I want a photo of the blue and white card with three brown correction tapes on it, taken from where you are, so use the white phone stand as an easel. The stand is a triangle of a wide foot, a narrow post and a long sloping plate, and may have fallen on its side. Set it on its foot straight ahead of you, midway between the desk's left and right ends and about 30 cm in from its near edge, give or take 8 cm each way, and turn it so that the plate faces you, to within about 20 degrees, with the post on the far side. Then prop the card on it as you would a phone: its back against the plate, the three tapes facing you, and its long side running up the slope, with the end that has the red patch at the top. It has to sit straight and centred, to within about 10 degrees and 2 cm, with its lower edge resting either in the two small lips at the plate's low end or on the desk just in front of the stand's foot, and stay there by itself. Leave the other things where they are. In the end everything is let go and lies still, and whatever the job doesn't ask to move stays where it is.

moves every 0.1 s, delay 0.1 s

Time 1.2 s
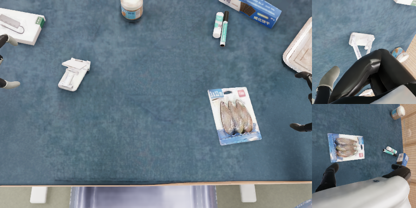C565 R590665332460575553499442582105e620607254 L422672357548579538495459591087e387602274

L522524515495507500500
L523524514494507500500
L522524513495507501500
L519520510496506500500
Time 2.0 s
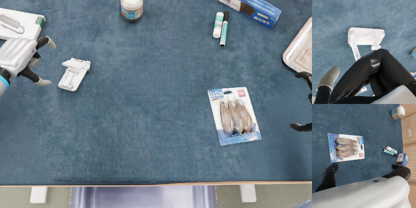C565 R590665332460575553499442582105e620607254 L437688367552583520509471595087e395610287

L506507502
L504505501
L504506502500501500500
L505507502
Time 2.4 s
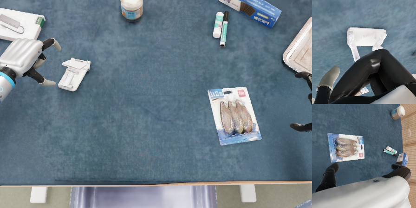C565 R590665332460575553499442582105e620607254 L439691368552583519511472595087e396612288

L505507501
L505507501
L504506501
L502503501
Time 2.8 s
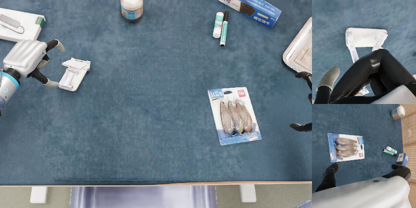C565 R590665332460575553499442582105e620607254 L440693369552583518511472595087e398614289

L501501500
hold
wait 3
L506506501
L511510502
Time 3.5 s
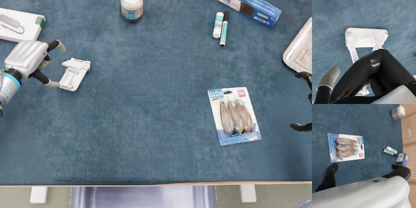C565 R590665332460575553499442582105e620607254 L441694369552583518512472595087e398615289

L510508502499501499500
L506506502
L505507502
L506508501
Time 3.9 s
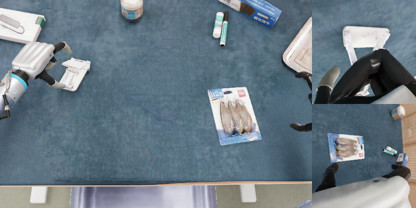C565 R590665332460575553499442582105e620607254 L444697370553583517512472595087e401618290

L505507501
L503504501
L503504501
L503505502
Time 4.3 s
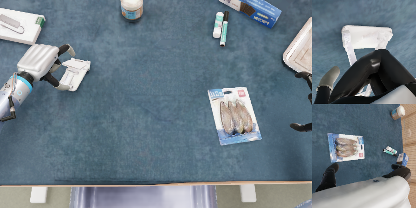C565 R590665332460575553499442582105e620607254 L446700370553583517512473595087e402621290

L503504501
L502502500500500500460
L500501500500500500460
L500500500500500500460
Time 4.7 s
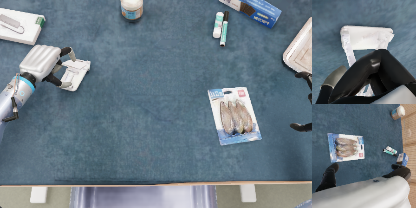C565 R590665332460575553499442582105e620607254 L447701370553583517512473595055e403622291

L500500500500500501460
L500500500500500500460
L499500500500500500460
hold
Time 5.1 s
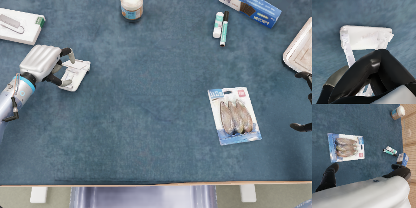C565 R590665332460575553499442582105e620607254 L447701370553583517512473595048e403622291

hold
hold
hold
L500494500
L500489500
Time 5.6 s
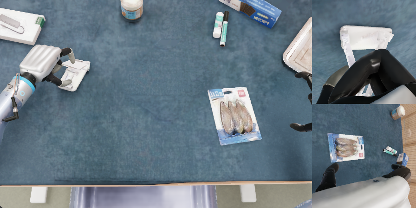C565 R590665332460575553499442582105e620607254 L447701370552583517513473595048e403621291

L505481497500502499490
L510477493500505499490
L518478487501511500490
L523482482501514501490
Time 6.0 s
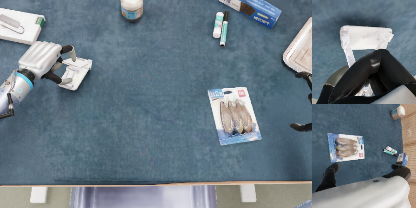C565 R590665332460575553499442582105e620607254 L450694367554583514517473595048e400615291

L518488486501511500490
L519490486501511500490
L523491482501513501490
L523491483501512500490
